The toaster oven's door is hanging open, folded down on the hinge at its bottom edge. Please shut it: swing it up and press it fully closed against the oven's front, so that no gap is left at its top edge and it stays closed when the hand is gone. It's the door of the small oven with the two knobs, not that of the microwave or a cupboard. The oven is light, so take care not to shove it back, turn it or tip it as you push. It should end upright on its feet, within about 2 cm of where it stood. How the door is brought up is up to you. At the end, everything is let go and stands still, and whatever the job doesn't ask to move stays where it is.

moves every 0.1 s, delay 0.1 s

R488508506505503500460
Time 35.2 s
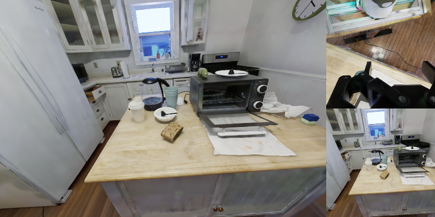C527 R613519297496595470411483457088e661431209

R476515512511506501460
R470519514513507501460
R464522515515508501460
R462522516517510501460
R464520514516509502460
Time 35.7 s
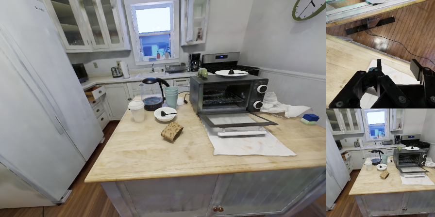C527 R605525302495598482409488460050e660430209

R463521514517510502460
R462521516517510502466
R465520515516510502476
R464521515516510502486
R462523517516510502500
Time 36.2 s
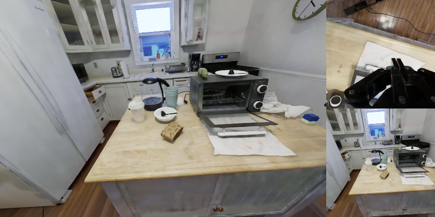C527 R592532308493600505405495468002e657430209

R465522516514509502500
R463524516514509502500
R462525518515510502500
R465523518514509501500
R467525520515509500500
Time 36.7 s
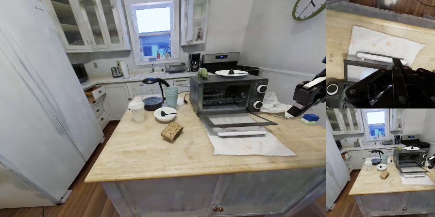C527 R579540314492596526402498478000e648426213

R466525522516510501500
R468524521514509501500
R464525521514509501500
R463523521513508502500
R462520521513508502500
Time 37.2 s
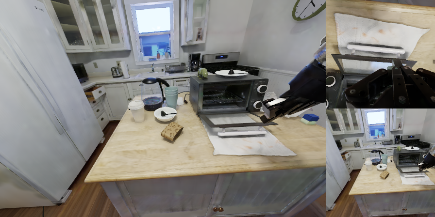C527 R570547319496590544401501488000e630423217

R471515516509506502500
R475512515508505502500
R479508514508505502500
R481506514508504501500
R485504514508504501500
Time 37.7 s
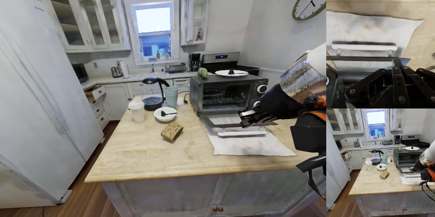C527 R559555323498584555400500496000e608427218

R488502513508503500500
R490501512508502500500
R490501511507502500500
R490501511507502500500
R490501511507502501500
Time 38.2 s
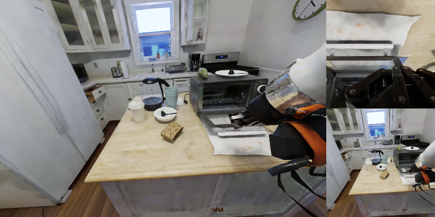C527 R555557325500580560400501499000e600432216

R492500510506502501500
R495499509505501501500
R496498508503501501500
R497498506
R497498506
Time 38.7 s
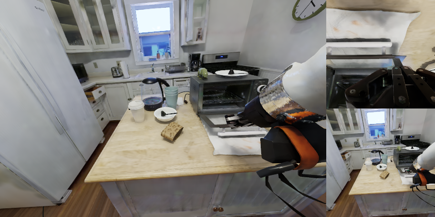C527 R553557327501578563400501501000e596436213

R497499505
R497499504
R498499503
R499499501
R499500500
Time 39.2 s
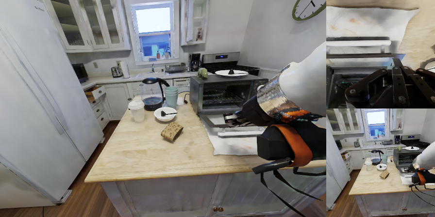C527 R552557328501577564400500501000e595436213

hold
hold
hold
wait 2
R493512503
R485525507500499499500
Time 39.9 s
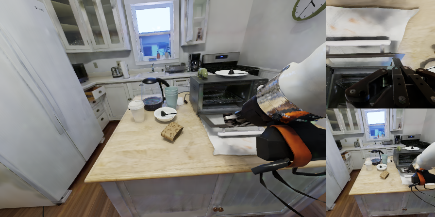C527 R552557328500577564400500501000e593437213

R484528509
R485533514
R485536516502499499500
R488529513
R491528517
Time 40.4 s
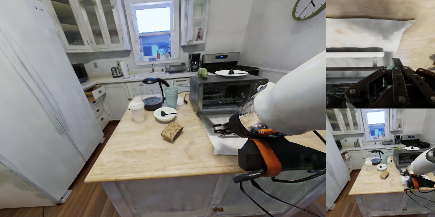C527 R547568330500578563400500500000e583442218

R492526521
R492521525
R493516529
R494505528
R494496525
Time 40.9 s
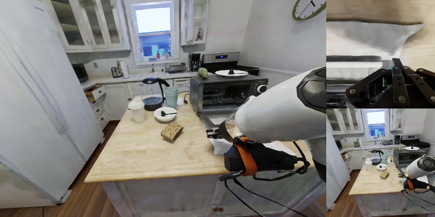C527 R546578336501577564400501500000e572452224

R494484518
R494476511500497500500
R495466508499496499500
R497459507499497499500
R498452508498497499500
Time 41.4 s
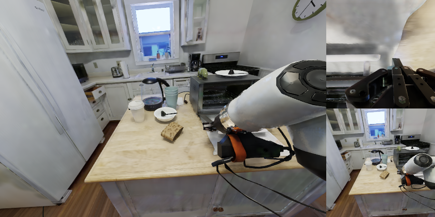C527 R544574345500575566400499501000e571452228

R501450509497498498500
R503451511496499498500
R503453514496499498500
R503455520496499498500
R502458524496498498500
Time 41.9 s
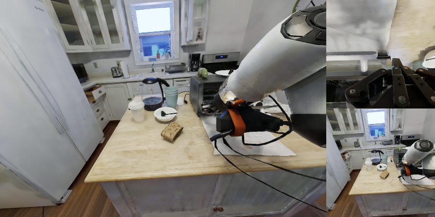C527 R544559351499574567400499500000e578443229

R502462529496498498500
R501465533496498498500
R501471538496499497500
R501474539496499497500
R501482529496498498500
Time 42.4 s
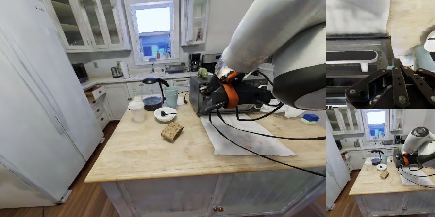C527 R544545363499574567400498500000e585436237

R500488524496498498500
R500492520496498498500
R500494519497498497500
R500494515497498497500
R501495513497498497500
